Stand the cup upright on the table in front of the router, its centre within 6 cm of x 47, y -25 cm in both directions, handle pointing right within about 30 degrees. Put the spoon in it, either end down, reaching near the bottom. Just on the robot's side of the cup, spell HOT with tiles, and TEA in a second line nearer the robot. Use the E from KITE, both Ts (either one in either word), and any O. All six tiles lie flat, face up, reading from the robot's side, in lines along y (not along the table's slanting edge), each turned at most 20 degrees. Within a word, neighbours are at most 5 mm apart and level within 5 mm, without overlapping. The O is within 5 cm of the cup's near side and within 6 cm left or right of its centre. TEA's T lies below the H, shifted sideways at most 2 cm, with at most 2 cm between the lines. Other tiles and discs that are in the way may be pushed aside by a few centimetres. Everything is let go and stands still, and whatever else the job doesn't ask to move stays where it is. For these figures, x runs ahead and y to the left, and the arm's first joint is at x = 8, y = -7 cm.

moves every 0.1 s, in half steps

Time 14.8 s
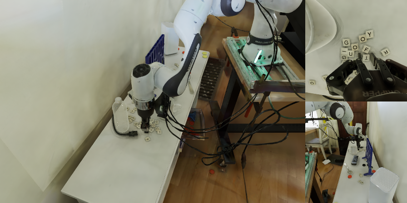C545 R493713408502600502485502401031e571587473

R492502493
R492502493
R493502495
R497504497
hold
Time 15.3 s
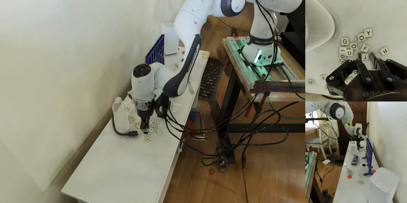C545 R492713407500600501485501401031e571588473

hold
hold
hold
R500500500500500500469
R500500500500500500469
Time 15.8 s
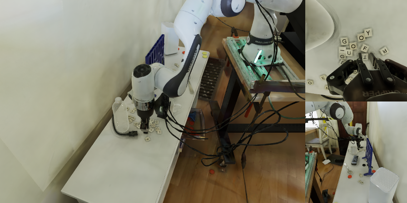C545 R492713407500600500485500401023e571588473

R502500501500500500472
R501500503500500500482
R501500503500500500483
R501500503500500500483
R501500503500500500483
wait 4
R501484503
R503470503
R503424503
R505380504
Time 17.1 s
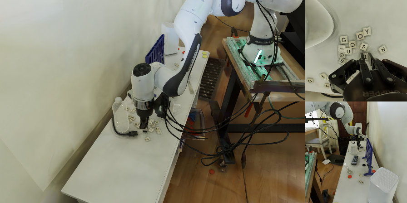C545 R490710406499600500485499401017e571585474

R521342529
R543322557
R574340605503498493490
R601364641504498491490
R621402666503496493490
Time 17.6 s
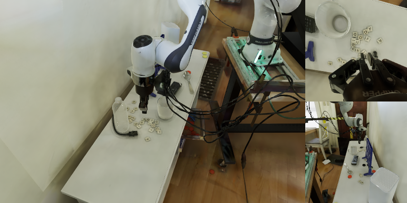C545 R492686417498600500484499401017e574562482

R633428674500496494490
R643456676500494496490
R645472670500494496490
R643484663499494497490
R639488658499494497490
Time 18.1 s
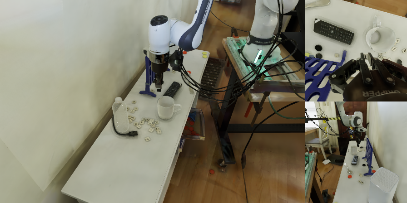C545 R511683449500600500485500401017e583540498

R632492653
R626494653500494500490
R620498650501494503490
R617502649501492503490
R613506648501492503490
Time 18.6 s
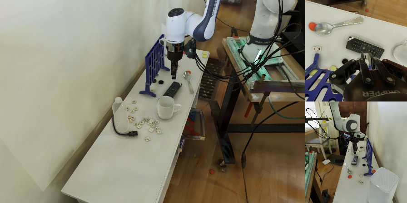C545 R531688479502600500486500401017e591531508

R610508644500490504490
R606514643500490504490
R604518642500490504490
R603520640501490503490
R600524636501488503490
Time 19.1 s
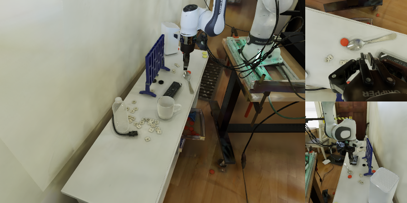C545 R551694508501600500488500401017e595529517

R597526633499488502490
R595530632499488502490
R593538632497490501490
R593544634497490501490
R579550613497490501490
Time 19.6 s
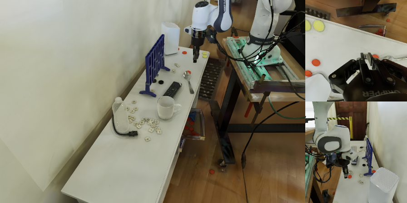C545 R570700536501600501490501401017e593532526

R566556596497490501490
R538556553497490501490
R513556522497490501490
R493542502497490501490
R484530496500490500490
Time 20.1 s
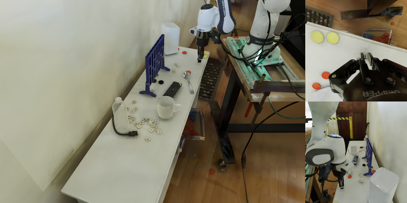C545 R578708545500600500491500400017e586541533

R482516495500492500490
R482508495500492500490
R484504496500494500490
R484504496
R487504495
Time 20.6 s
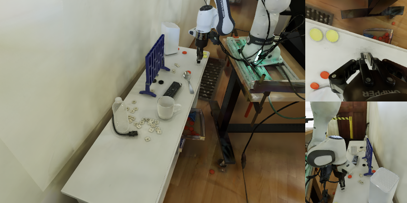C545 R577709546500600501493501400017e585543533

R492504493
R498504495
R501502496
hold
hold
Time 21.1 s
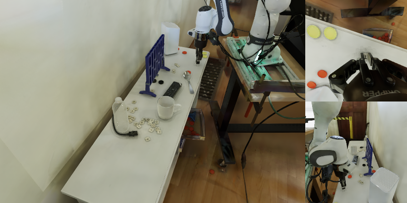C545 R576710545500600500495500400017e584543533

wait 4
R502502501
R502506501
R502510501
R502516501
R499516502
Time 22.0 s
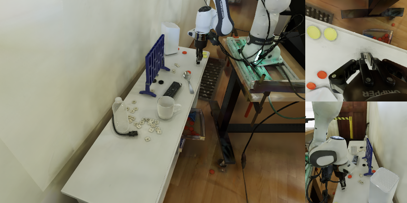C545 R577710545501600500495500400017e584543533

R497516501
R497514501
R496510499
R496508499
R494506498
